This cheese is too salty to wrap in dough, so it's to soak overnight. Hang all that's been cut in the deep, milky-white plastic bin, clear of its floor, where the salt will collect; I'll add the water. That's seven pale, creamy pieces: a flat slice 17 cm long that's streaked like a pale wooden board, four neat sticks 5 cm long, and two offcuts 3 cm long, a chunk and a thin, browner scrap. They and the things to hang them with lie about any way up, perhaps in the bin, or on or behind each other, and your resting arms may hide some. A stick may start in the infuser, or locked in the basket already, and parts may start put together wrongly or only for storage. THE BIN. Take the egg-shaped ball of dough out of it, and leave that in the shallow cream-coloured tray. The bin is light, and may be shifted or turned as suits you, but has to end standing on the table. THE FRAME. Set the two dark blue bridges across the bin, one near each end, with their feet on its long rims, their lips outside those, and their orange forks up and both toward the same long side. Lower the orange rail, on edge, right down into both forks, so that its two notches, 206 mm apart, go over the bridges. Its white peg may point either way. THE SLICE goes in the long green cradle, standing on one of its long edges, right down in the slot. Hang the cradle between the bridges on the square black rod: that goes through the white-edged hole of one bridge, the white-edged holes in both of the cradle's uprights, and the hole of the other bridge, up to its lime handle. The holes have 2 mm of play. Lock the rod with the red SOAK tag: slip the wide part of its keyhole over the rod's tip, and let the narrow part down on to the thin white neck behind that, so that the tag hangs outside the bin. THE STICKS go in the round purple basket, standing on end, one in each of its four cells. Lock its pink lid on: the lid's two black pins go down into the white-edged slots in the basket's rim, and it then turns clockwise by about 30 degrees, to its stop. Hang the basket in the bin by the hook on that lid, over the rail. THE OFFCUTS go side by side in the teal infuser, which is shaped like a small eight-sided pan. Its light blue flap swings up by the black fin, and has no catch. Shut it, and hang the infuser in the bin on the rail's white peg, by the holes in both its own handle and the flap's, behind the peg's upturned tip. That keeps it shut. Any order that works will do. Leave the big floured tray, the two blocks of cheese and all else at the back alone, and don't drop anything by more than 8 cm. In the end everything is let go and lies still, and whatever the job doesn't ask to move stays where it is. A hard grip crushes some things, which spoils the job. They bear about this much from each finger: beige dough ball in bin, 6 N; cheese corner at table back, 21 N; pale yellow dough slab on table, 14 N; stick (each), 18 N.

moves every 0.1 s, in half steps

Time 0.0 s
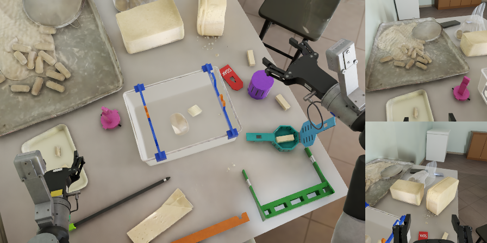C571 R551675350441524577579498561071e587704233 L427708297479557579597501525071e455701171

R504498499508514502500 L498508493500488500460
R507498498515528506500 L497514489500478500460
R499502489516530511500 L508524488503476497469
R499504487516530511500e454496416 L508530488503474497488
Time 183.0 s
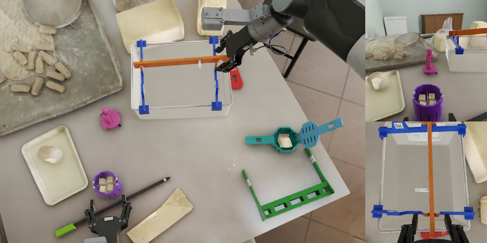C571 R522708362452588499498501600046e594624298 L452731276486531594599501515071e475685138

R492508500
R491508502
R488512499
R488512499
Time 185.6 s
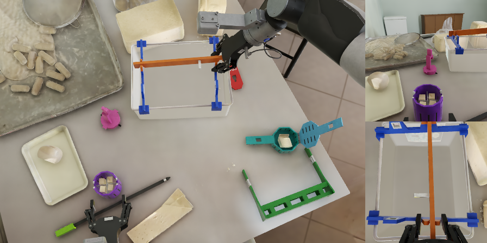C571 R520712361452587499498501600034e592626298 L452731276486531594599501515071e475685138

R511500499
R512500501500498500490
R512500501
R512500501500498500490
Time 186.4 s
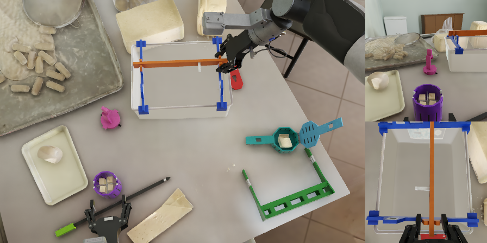C571 R522712361451587497496501600034e593626298 L452731276486531594599501515071e475685138

R503500503
hold
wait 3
R500500500500498500514
R500500500500498500514
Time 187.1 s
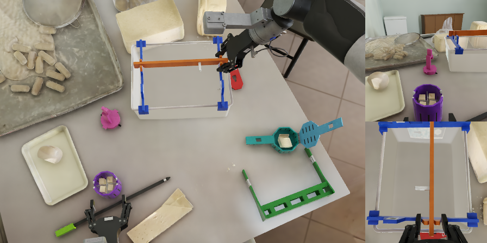C571 R523712362451587497496501600040e593626298 L452731276486531594599501515071e475685138

R500500500500500500512
hold
hold
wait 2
R513474499
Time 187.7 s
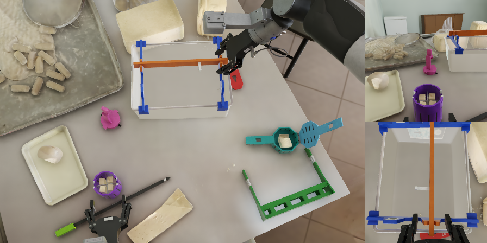C571 R523711361452587497496501600046e594626298 L452731276486531594599501515071e475685138

R526450497
R503446482
R472462459
R462474452
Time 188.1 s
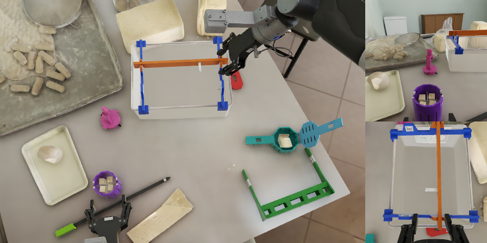C571 R522704356452588497496501600046e599621296 L452731276486531594599501515071e475685138

R459486453
R454496449
R453500447
R454512449499498504500
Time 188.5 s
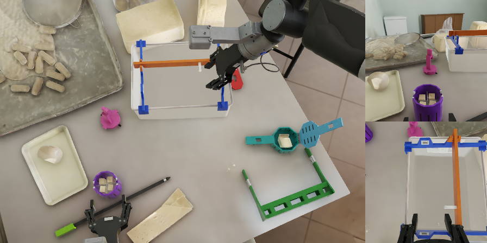C571 R514704347451587498496501600046e600620295 L452731276486531594599501515071e475685138

R456522452
R464530452
R475518470
R480516475
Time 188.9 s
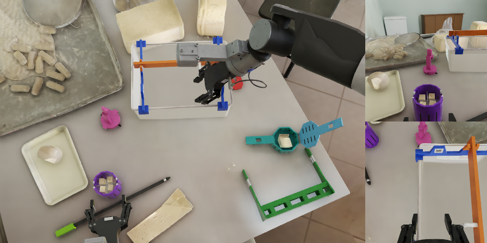C571 R508708340451587497496501600046e600622295 L452731276486531594599501515071e475685138

R479518479
R480520475
R483514480
R486510483
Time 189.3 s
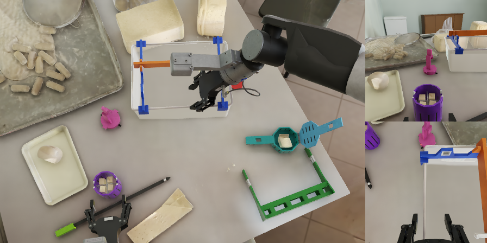C571 R505711336451587497496501600046e599623296 L452731276486531594599501515071e475685138

R487508488
R489508488
R489508488
R489508488
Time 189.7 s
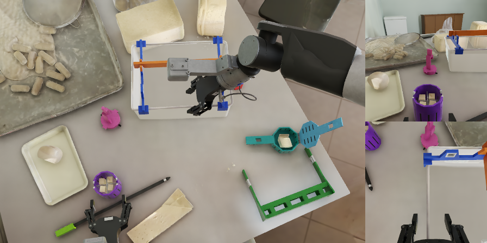C571 R503713334451587497496501600046e598624296 L452731276486531594599501515071e475685138

R489506488
R492502493
R495500496
R496498499
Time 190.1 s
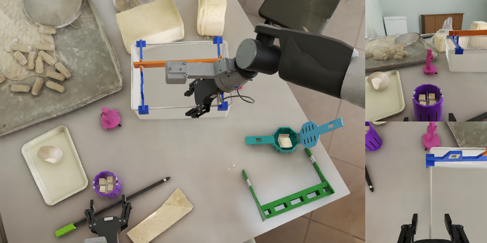C571 R503714333451587497496501600046e598624296 L452731276486531594599501515071e475685138

hold
hold
hold
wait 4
R492512500502502501487
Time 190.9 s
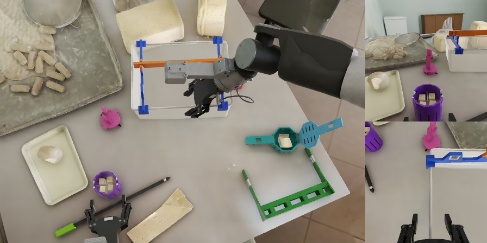C571 R502714333450587498496501600045e598624297 L452731276486531594599501515071e475685138

R486522498502502501487
R487526494498500499491
R488520497
R492514500
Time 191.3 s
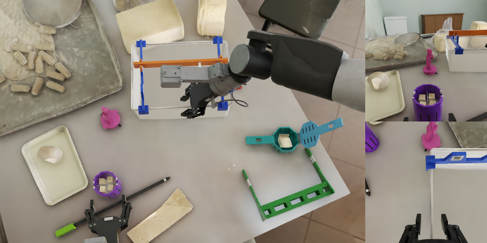C571 R500718333451587497497501600034e595626298 L452731276486531594599501515071e475685138

R492512500
R492512500
R492512500
R492512500
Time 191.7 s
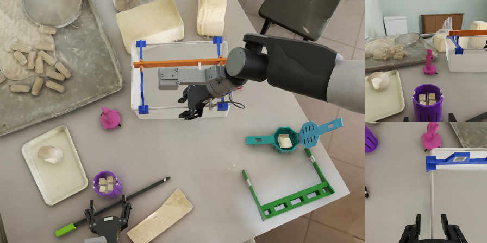C571 R498721333451587497497501600034e594628298 L452731276486531594599501515071e475685138

R494508500
R498504501
hold
hold
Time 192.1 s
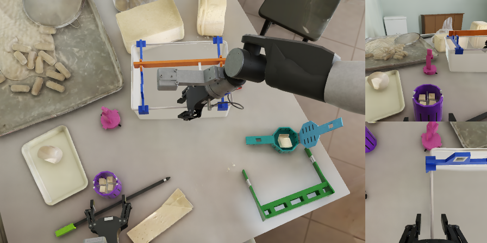C571 R498722333451587497497501600034e593628298 L452731276486531594599501515071e475685138

hold
hold
R500500500500500500466
R500500500500500500466
R500500500500500500479
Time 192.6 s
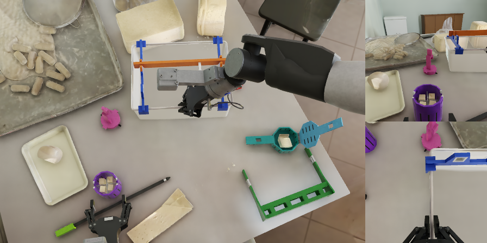C571 R498722333451587498497501600006e593628298 L452731276486531594599501515071e475685138

R500500500500500500494
R500500500500500500494
R500500500500500500494
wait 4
R501500488500498500494
R505500476500494500494
R506500464500490500494
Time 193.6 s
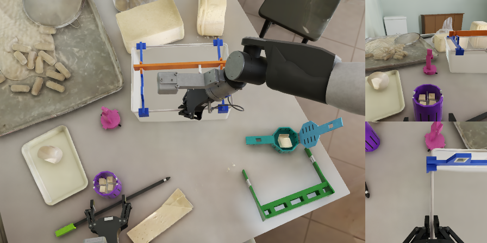C571 R498722330451587497494500600006e594628298 L452731276486531594599501515071e475685138

R507500460500488500495
R508500459500486500495
R510500459498486499495
R514500460498484499495
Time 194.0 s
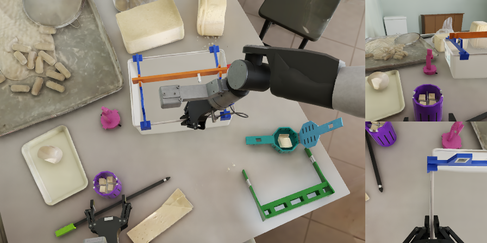C571 R500722323451587492485500599006e596627297 L452731276486531594599501515071e475685138

R516500461500482500495
R510500474500488500495
R509500478498488499495
R509500476498486499495
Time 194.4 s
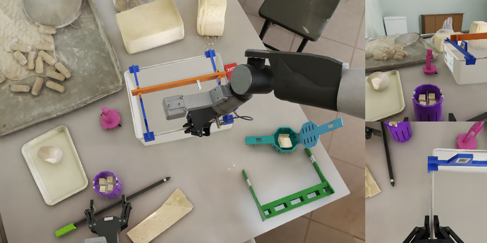C571 R501722319452587488476500597006e598626297 L452731276486531594599501515071e475685138

R510500474500488500495
R507500483500492500495
R506500485498494499495
R506500485498492499495
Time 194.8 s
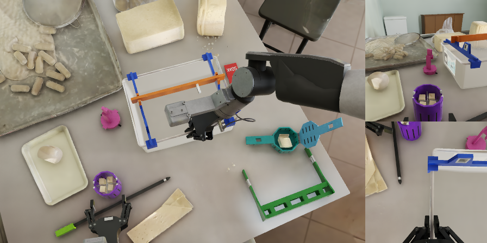C571 R503722315453587485470500595006e599625296 L452731276486531594599501515071e475685138

R507500483500492500495
R507500483500492500495
R507500483500492500495
R506500487498492499495
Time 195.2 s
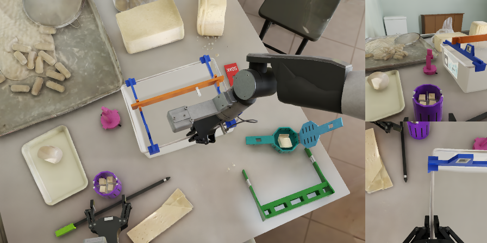C571 R504722313454587482465500594006e599625296 L452731276486531594599501515071e475685138

R503500490
hold
hold
hold
R501500498500500500521
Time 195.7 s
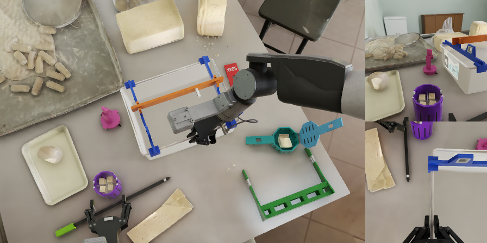C571 R504722312454587481464501593008e599625296 L452731276486531594599501515071e475685138

R501500498500500500521
R501500498500500500516
hold
hold
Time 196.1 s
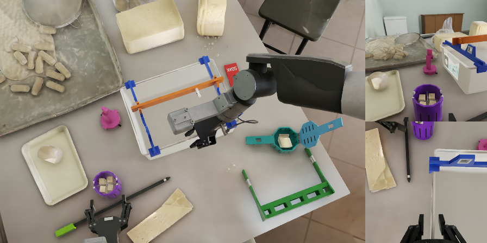C571 R504722311454587481463501593025e599624296 L452731276486531594599501515071e475685138

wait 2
R508470507
R516440511500502500500
R486416521503514505500
R452406523503526505500
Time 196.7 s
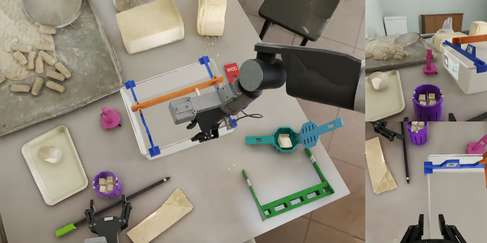C571 R504710314453587484471502596025e602621294 L452731276486531594599501515071e475685138

R435426523503528505500
R431450522502526507500
R444472513501520504500
R442482514501522502500
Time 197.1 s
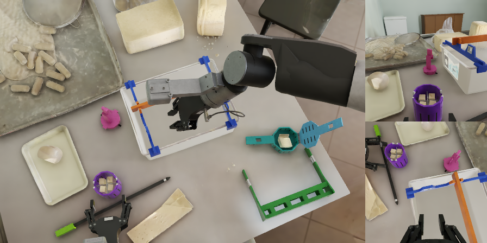C571 R493701318448585493487500599025e599619295 L452731276486531594599501515071e475685138

R432488518501528504500
R445492509501522504500
R445498509501522504500
R435500517501528504500
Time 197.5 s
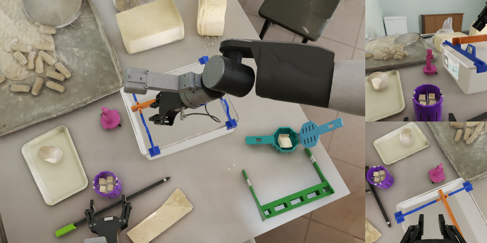C571 R480699322445583506509498600025e591622298 L452731276486531594599501515071e475685138

R445502509499520502500
R445508509499520502500
R437512517501528504500e449538512
R443512509499520504500e454536509
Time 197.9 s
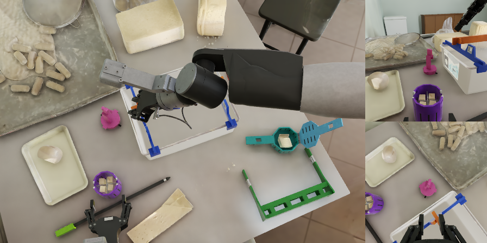C571 R469701326445582517526498596025e581627300 L452731276486531594599501515071e475685138

R447524503497518503500
R444534513499524504500
R441538508499522504500
R457538504499516504500
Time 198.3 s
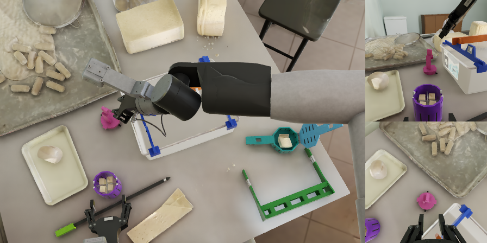C571 R459707328447581525541499591025e572633301 L452731276486531594599501515071e475685138

R468534503499512502500
R479532502499508502500
R481524501499506502500
R487520502499506502500
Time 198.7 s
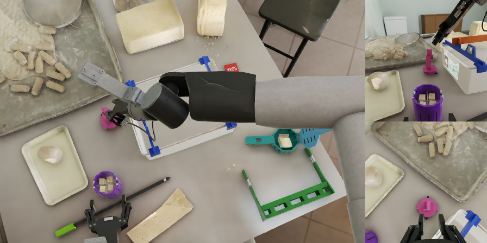C571 R455712329447580528546499589025e567637301 L452731276486531594599501515071e475685138

R487516501
R489514501500504500500
R489512501
R490514499498504501500
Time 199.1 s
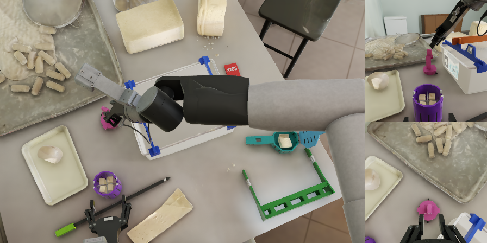C571 R453714330448580530549499587025e564639300 L452731276486531594599501515071e475685138

R491514502
R494510500500504500500
R494504498
R497502497
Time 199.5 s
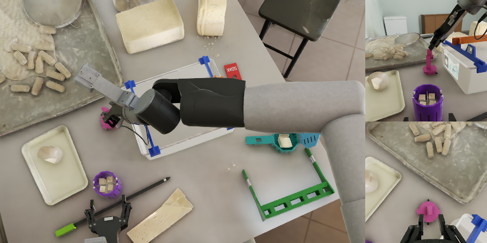C571 R452716330449580531550499586025e563640300 L452731276486531594599501515071e475686138

hold
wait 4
R490512505 L497506518
R483524510 L493510531
R486526504 L496508530
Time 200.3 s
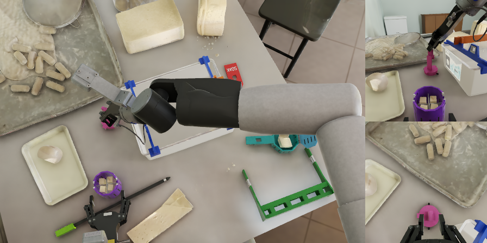C571 R450718331448580531551500586025e560642299 L451732279485531594599501515071e475688141

R491524504 L497508524
R490522505 L500508523
R492520506 L500508521
R495514503 L501504513
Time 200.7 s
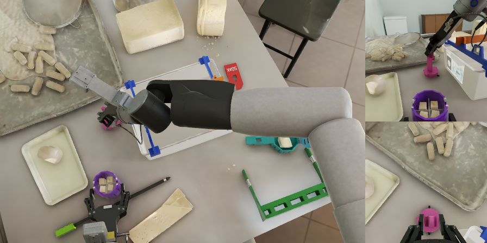C571 R448722332448580531551500586025e558643299 L450733283485531594599501515071e474691145

R499508502 L499504510
R500504500 L501504513
L500506515
L500506515
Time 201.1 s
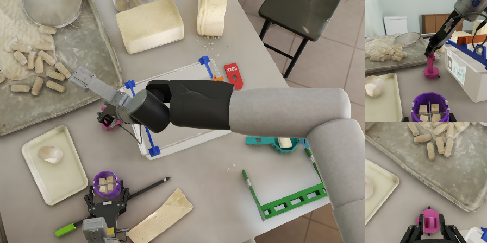C571 R447722332448580531551500586025e557644298 L450734285485531594599501515071e474692147

L501506513
L502502509
L503502503
hold
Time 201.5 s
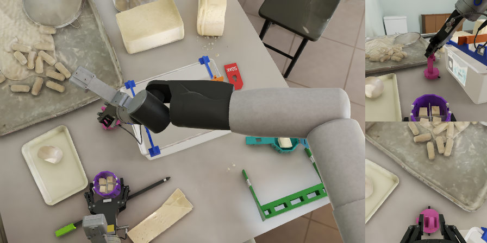C571 R448722332448580531551500586025e557644298 L450734287485531594599501515071e474693148

hold
hold
R500500500502500501475 L502502501501500498484
R500500500502502501475 L502500501501500498484
R501500498500500500486 L500500500500500500489
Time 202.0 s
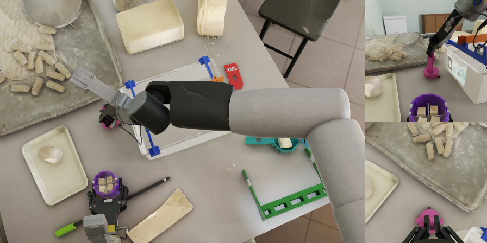C571 R447722332448579531551499586008e557644298 L450735287486531594599500515060e474693148

R502500499500500500493 L500498500500500500495
R502500501500500500493 L500500500500500500495
R502500501500500500493 L500500500500500500495
L500500500500500500505
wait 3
R500472500
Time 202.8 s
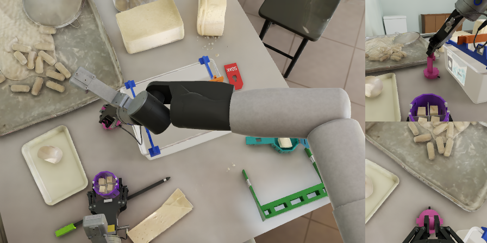C571 R448722332448580531551499586008e558643299 L450735287486531594599500515060e474693148

R500442500
R495418490501496502493
R494412477501490502493
R497438453501480502493
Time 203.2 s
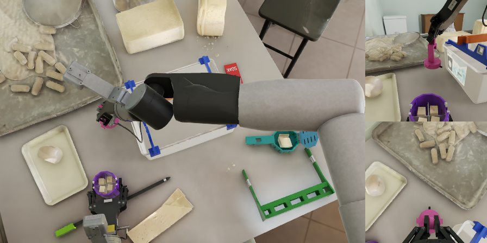C571 R448711329448580529548499588008e560638300 L450735287486531594599500515060e474693148

R497460439501472502493
R499482446499478502493
R501488446501478502493
R502490434502472501493
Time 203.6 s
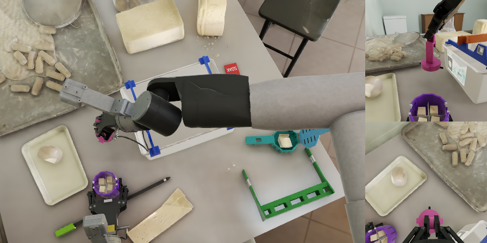C571 R448706316442579518529500596008e565634301 L450735287486531594599500515060e474693148

R502492444500478500493
R501490446500478500493
R502490436502472501493
R503492447502478501493
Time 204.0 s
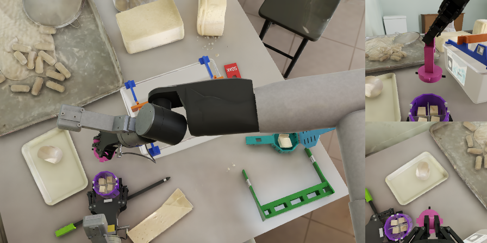C571 R448705305440579509514499599008e566632301 L450735287486531594599500515060e474693148

R502492449499480502493
R502492444499476502493
R501490446502478501493
R500492471502488501493
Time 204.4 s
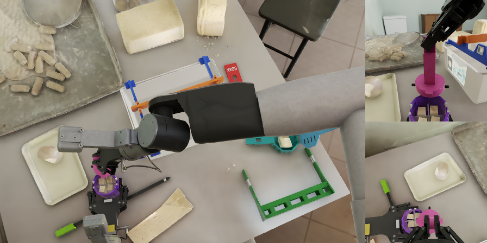C571 R449704294439579500499499600008e567630301 L450735287486531594599500515060e474693148

R499494475500490500493
R500496473500488500493
R498494472502488501493
R498496477502490501493
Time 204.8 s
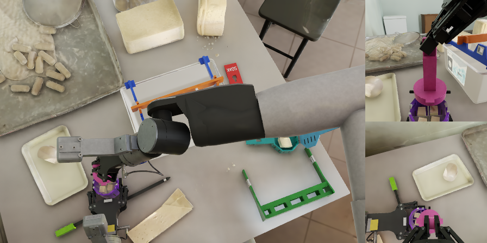C571 R450703290439579496492499600008e567629301 L450735287486531594599500515060e474693148

R498496479499492502493
R499496483499494502493
R498496485500494500493
R498496485500494500493
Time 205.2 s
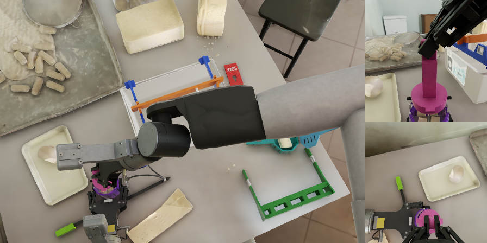C571 R450703286439579493488500599008e567629301 L450735287486531594599500515060e474693148

R498496485502494501493
R499496489
R498496493
R497496497
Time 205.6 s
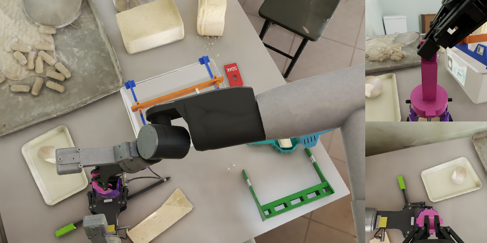C571 R450703284439579492485499599008e567629301 L450735287486531594599500515060e474693148

R499498498
R499498498
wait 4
R500508500
R500516500499498498493
R500520500
R499518502
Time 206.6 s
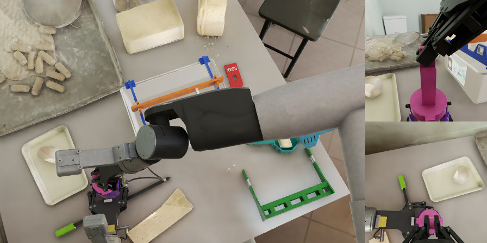C571 R449704284440580491484499599008e566629301 L450735287486531594599500515060e474693148

R500516500
R500512500
R501512502
R501516502
